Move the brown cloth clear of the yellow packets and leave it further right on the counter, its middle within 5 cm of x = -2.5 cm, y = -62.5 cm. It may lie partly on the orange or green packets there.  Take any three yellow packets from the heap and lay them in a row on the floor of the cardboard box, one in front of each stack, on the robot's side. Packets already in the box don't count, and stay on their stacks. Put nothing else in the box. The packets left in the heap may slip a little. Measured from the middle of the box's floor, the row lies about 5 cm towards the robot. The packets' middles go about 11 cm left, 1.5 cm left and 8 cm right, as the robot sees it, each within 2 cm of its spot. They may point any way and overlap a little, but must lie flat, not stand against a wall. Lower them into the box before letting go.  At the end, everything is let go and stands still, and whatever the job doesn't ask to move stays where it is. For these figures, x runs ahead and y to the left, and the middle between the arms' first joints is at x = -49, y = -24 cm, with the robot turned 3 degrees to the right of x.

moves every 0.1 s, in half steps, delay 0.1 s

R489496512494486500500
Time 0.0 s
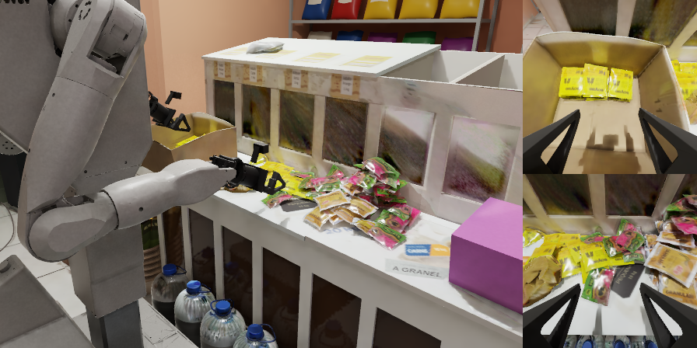C520 R510616544566540563569500428089e394599437 L425595634557562554569500428089e294591574

R478490524488470502500
R476486529483462499500
R482482529484462497500
R480484530484462497500
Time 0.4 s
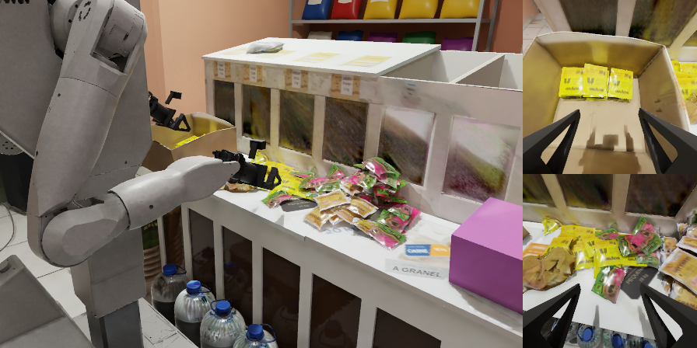C520 R506615548553546571582496443090e403599431 L425595634557562554569500428089e294591574

R476486531483462499500
R478488530483462499500
R483486531482462497500
R483488531482462497500
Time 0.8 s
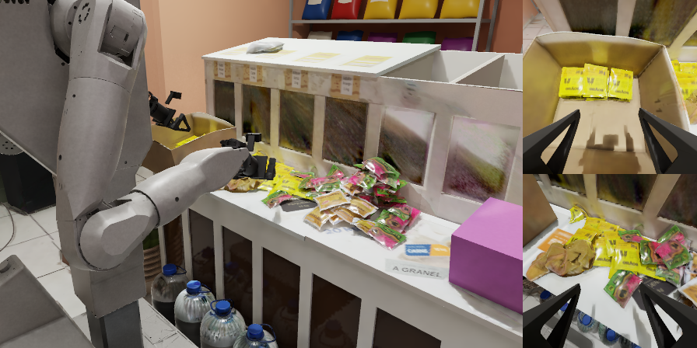C520 R499613556529556577595491470090e425598424 L425595634557562554569500428089e294591574

R482490529484464497500
R484492528484464497500
R482496529483462499500
R487494530483464499500
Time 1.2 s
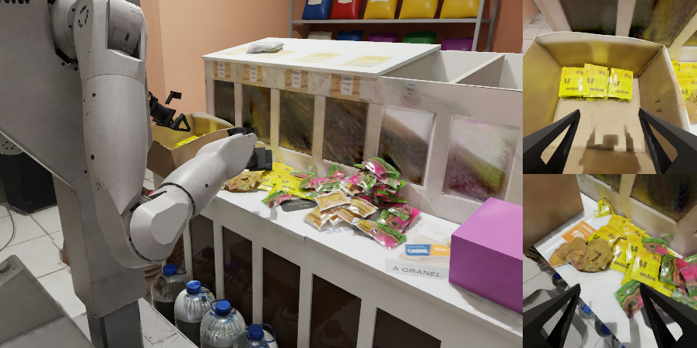C520 R492612562508565576599490498090e446595423 L425595634557562554569500428089e294591574

R491490530484464497500
R487492532485464492500
R487494532487464487500
R489494531489464487500
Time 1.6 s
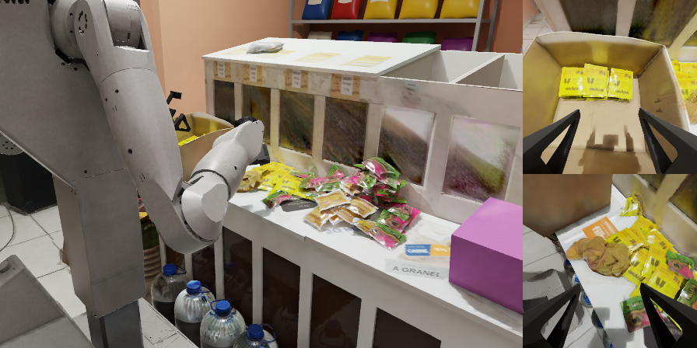C520 R488611567493572569597489522090e465591426 L425595634557562554569500428089e294591574

R488494533489462487500e597462540
R490494533489462485500e591464548
R486494536489460485500e586466556
R483496539489458485500e579470567
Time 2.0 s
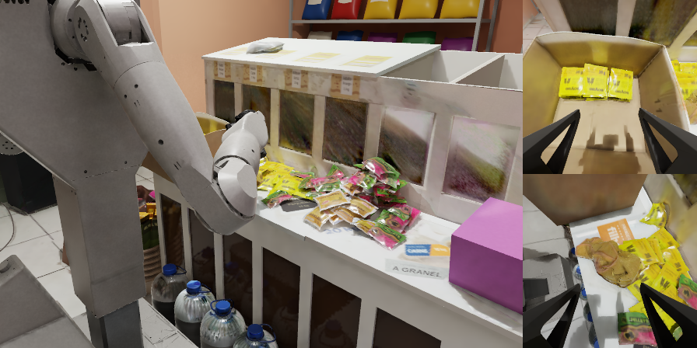C520 R482612573481578559587484548090e482585434 L425595634557562554569500428089e294591574

R482498542487456485500e573474575
R481500544487454485500e569476583
R479500547486452483500e563476591
R478500549486452483500e557478597
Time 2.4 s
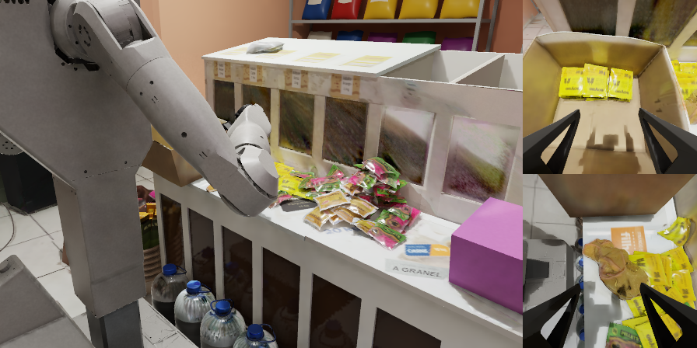C520 R478613578474584548571483568090e492581445 L425595634557562554569500428089e294591574

R473500553486450483500e550480602
R484496541492466488500e533486575
R487496538492468490500e527488569
R489498531493472492500
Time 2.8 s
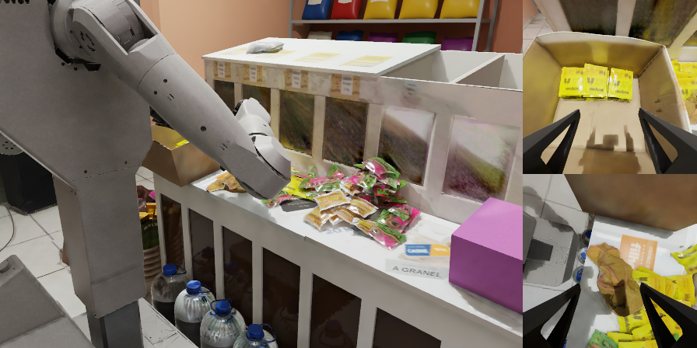C520 R473614585470589534551484585090e498579458 L425595634557562554569500428089e294591574

R490500526496478493500
R494498519499488496500
R494500513497490497500
R492506509495488497500
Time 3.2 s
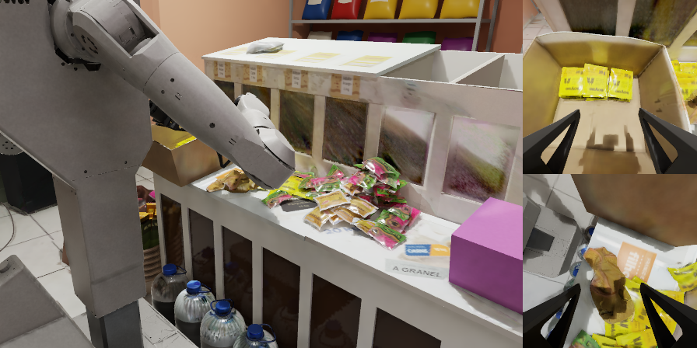C520 R472614589470591530541484590090e500577466 L425595634557562554569500428089e294591574

R491506511495486497500
R490500516497486497500
R492498515497486497500
R494500513497490497500
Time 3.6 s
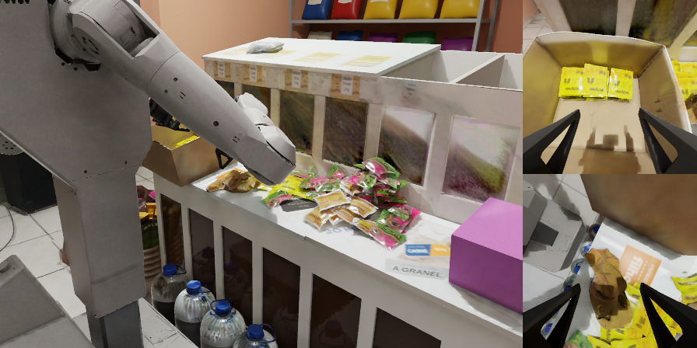C520 R470615590470592523533487594090e501577470 L425595634557562554569500428089e294591574

R496502508
hold
hold
R501504497
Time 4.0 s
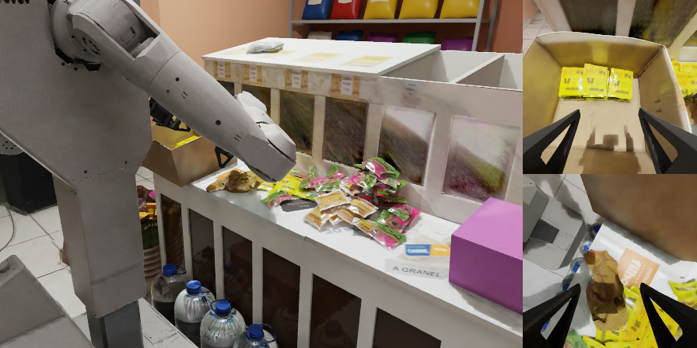C520 R469615592470593522530487595090e501576473 L425595634557562554569500428089e294591574

hold
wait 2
R497530499500498500500
R494560500
R493568498500498500500
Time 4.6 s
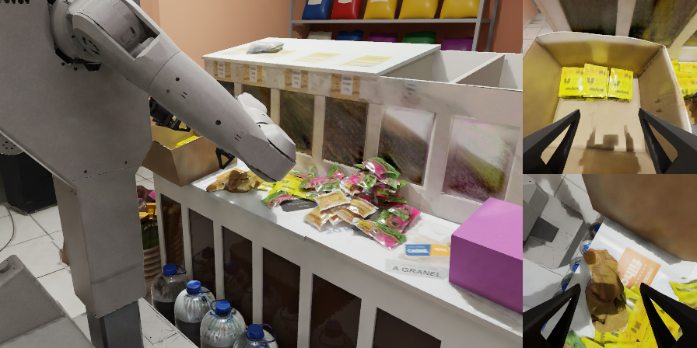C520 R470619592471593522529486595090e501577473 L425595634557562554569500428089e294591574

R487564494
R493552498
R499550503
R501552502
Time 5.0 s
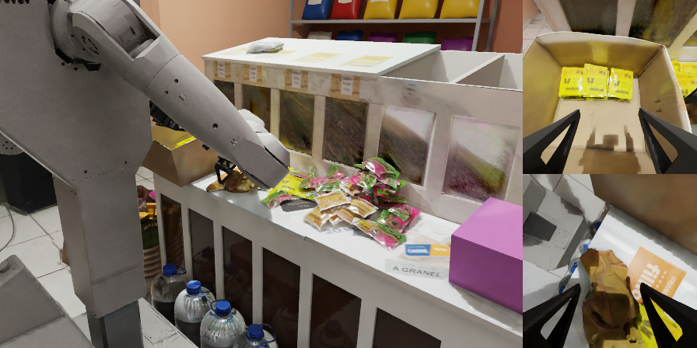C520 R468631591470593521528488595090e498580472 L425595634557562554569500428089e294591574

R501532502500500500460
R497514499498500501460
R498502501500500500460
R501500502502500499460
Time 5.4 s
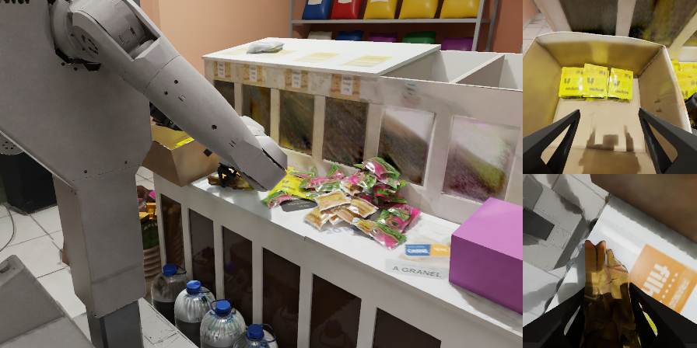C520 R468635591470593521528488595050e496581472 L425595634557562554569500428089e294591574

R501502502500500500460
R500502500499500498460
R502502499499500498460
R502502499500500500460
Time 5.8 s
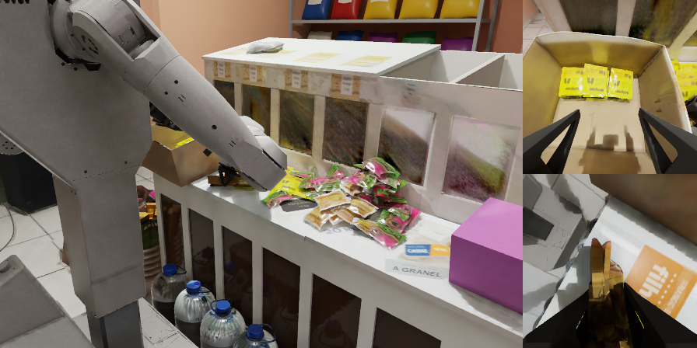C520 R468635592470593521527487595041e496581472 L425595634557562554569500428089e294591574

R499468496
R498432492
R501404483499504496490
R516390484502508493490
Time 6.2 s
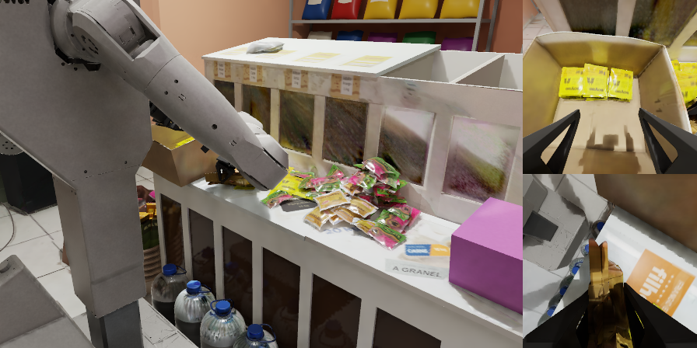C520 R467626589470593519528489595041e499579471 L425595634557562554569500428089e294591574

R522396478501510491490
R520410472499512490490
R511448482500508494490
R504478494
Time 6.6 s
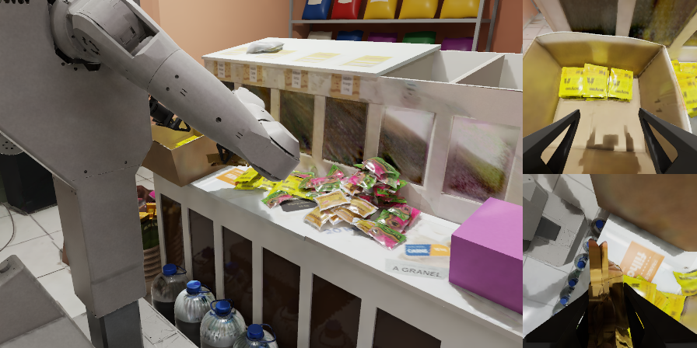C520 R471609585477595521534487593041e504574469 L425595634557562554569500428089e294591574

R502496499
R497500497
R497500499
R496498499
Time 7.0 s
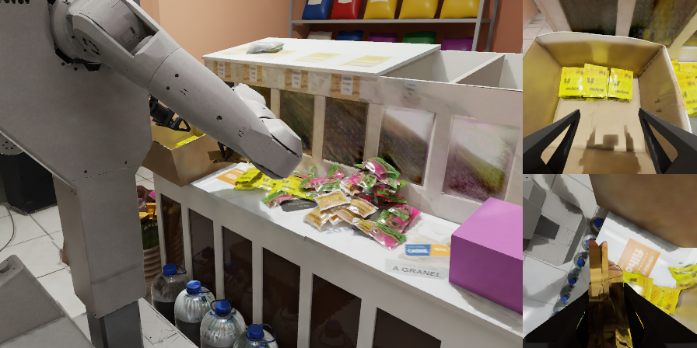C520 R471609585478595522535487593041e505572466 L425595634557562554569500428089e294591574

R497498499
hold
R524498482501502497490
R545498462503506497490
R562500450504508494490
R567502447504510494490
R560504447504508494490
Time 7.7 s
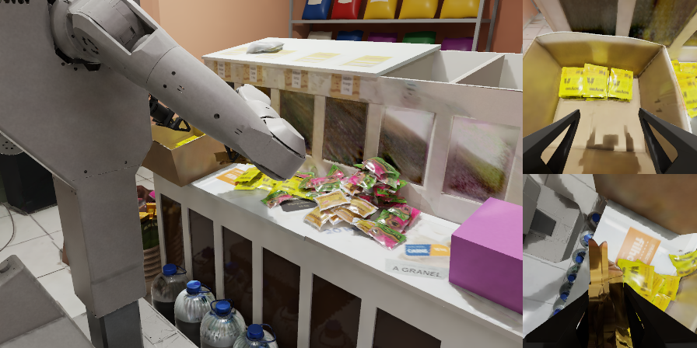C520 R481609578482595526538482591041e506570457 L425595634557562554569500428089e294591574

R556502446503508497490
R558502445503508497490
R562502446504508494490
R560502447504508494490
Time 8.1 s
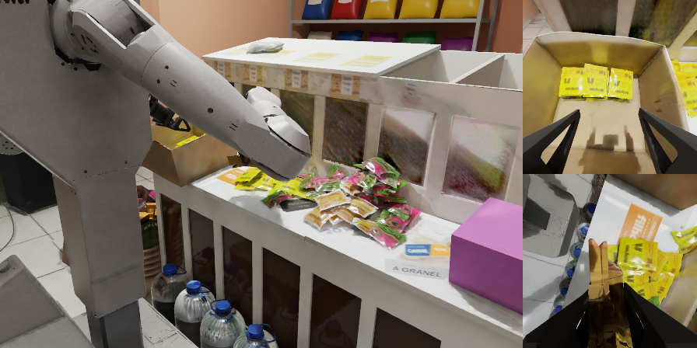C520 R492608569486594531542477588041e507565444 L425595634557562554569500428089e294591574

R556502446503508495490
R559502447503508495490
R557500450503508495490
R560500447504510494490
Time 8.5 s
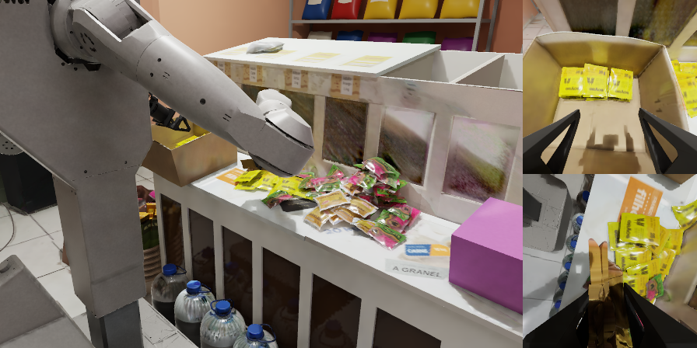C520 R504608560491593535547473584041e507558432 L425595634557562554569500428089e294591574

R560502447505510496490
R558504445503508497490
R558504445503508495490
R560504447503508495490
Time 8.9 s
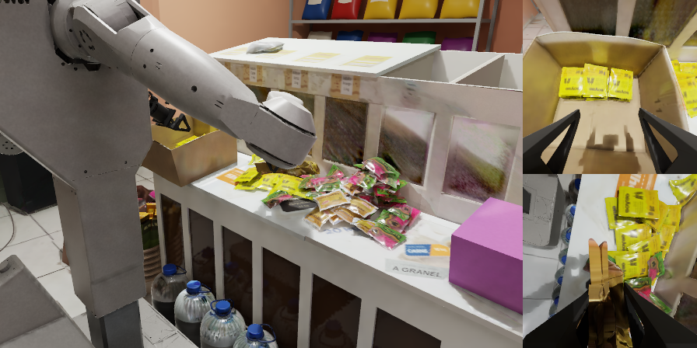C520 R515608551496592539550468580041e506550422 L425595634557562554569500428089e294591574

R560504445503508495490
R560518447504510494490
R557530450504512494490e485474461
R552536452503510495490e485482467
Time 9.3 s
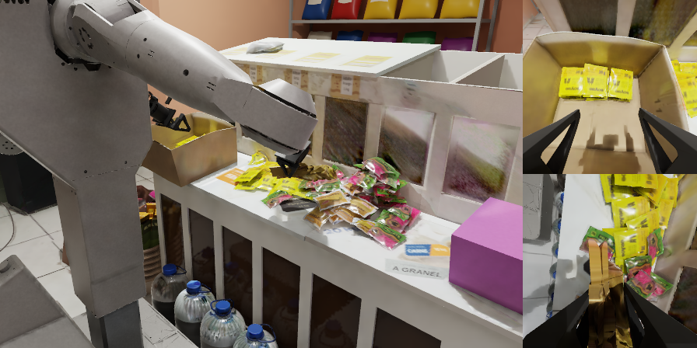C520 R525609543502590543553463576041e505543415 L425595634557562554569500428089e294591574

R536550463503508495490
R520556472501506496490
R517548482
R513538487501502497490
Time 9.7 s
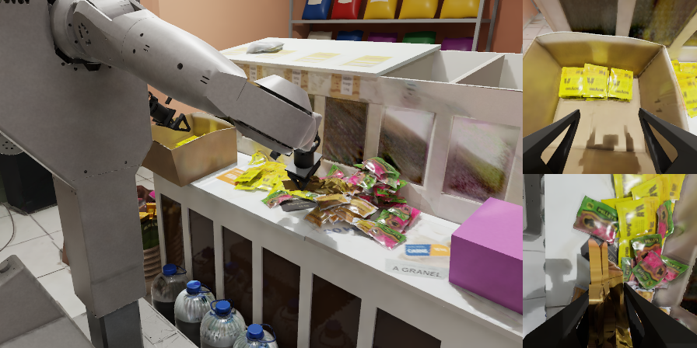C520 R533618536508589544556459572041e502542411 L425595634557562554569500428089e294591574

R511520494
R506518498501502497490
R504520501
R504520501
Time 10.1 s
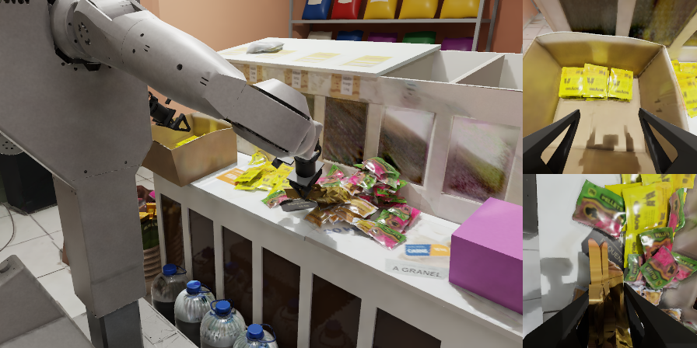C520 R535622536510589545556457571041e502543410 L425595634557562554569500428089e294591574

R501520497501502497490
R502518499
R502516499
R504518499
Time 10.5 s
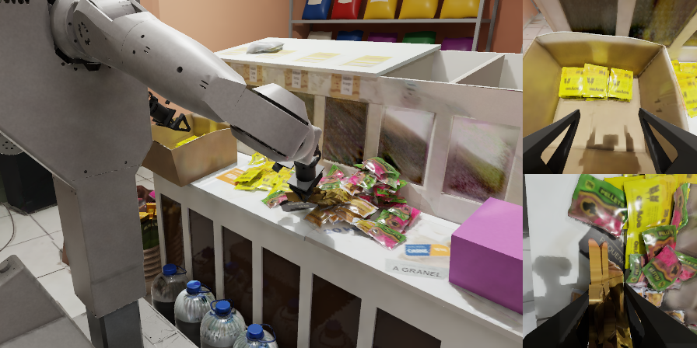C520 R535625536511588546556456570041e501545411 L425595634557562554569500428089e294591574

R503514497
R503512495499502498540
R504508492499502498540
R502508493498500501540
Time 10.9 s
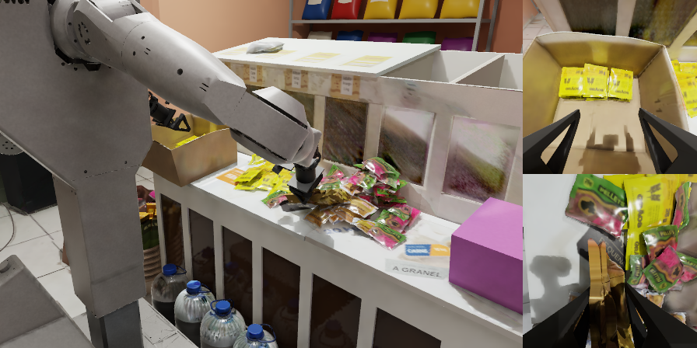C520 R535627536512588546556455570065e501546411 L425595634557562554569500428089e294591574

R501504497498500501525
R502500499500500500511
R502498499500500500505
hold
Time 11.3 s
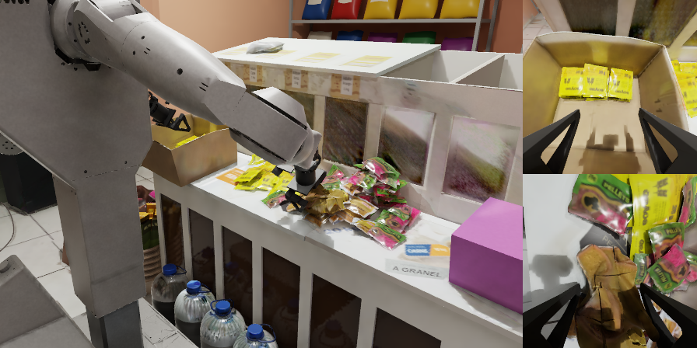C520 R535627535512588546557456570090e501546411 L425595634557562554569500428089e294591574

hold
hold
hold
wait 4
R493474492500504500500 L516488493494512502500
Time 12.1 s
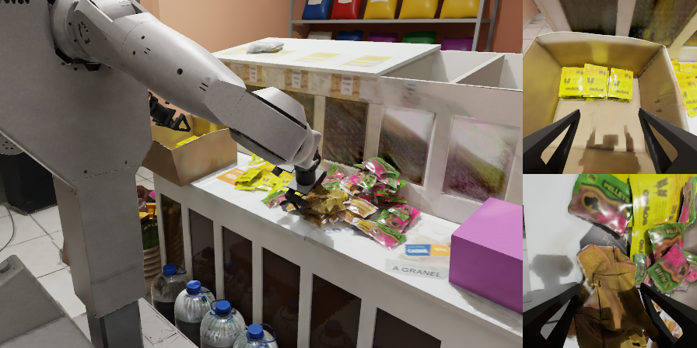C520 R535627535512588546557456570090e501544410 L425595634557562554569500428089e295591576

R484446484500508500500 L531476486487522504500
R486444483499508498500 L533470491490520503500e510476583
R487446492500512500500 L537464496490522503500e509464604
R477446501501520504500 L541466484488532508500e506436641
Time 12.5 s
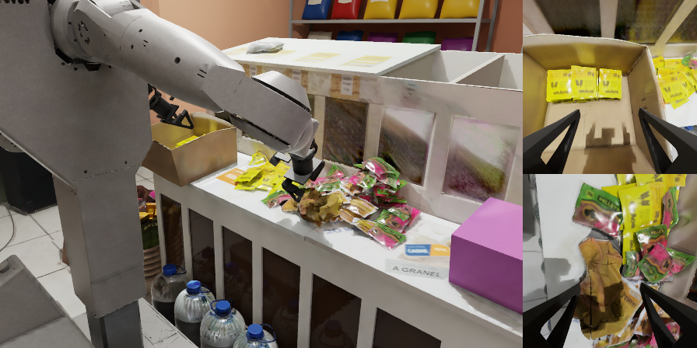C520 R534618534515588545560456567090e501539408 L430592631561567542560495420089e298590583

R468458517506526511500 L547464483486538509500
R476476524506532513500 L551460483486538509500e523410654
R486492528506532513500 L556468473488526508500e542430629
R479500532506526513500 L564472464492518509500e565456603
